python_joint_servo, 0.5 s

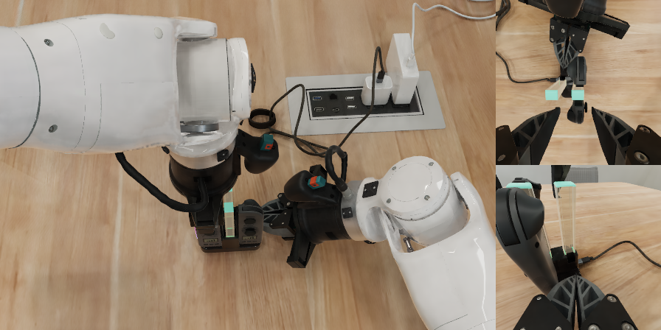R joints -70 -75 74 -73 -13 12 66, 472 -26 21, 23 79 -57, 96 -28 0, 0. L joints -21 -82 49 -80 -74 40 -39, 448 42 113, 0 0 -100, -100 -3 0, 42. Camera 79 -1 801, 53 -1 -85, -3 -100 0
right.servo_j([-1.225, -1.304, 1.290, -1.270, -0.222, 0.204, 1.147])
right.gripper.move(0.000)
left.servo_j([-0.372, -1.439, 0.852, -1.392, -1.286, 0.693, -0.676])
left.gripper.move(0.042)

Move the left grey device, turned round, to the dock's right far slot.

right.servo_j([-1.222, -1.304, 1.288, -1.268, -0.223, 0.205, 1.147])
left.servo_j([-0.379, -1.442, 0.857, -1.394, -1.292, 0.689, -0.677])
left.gripper.move(0.000)
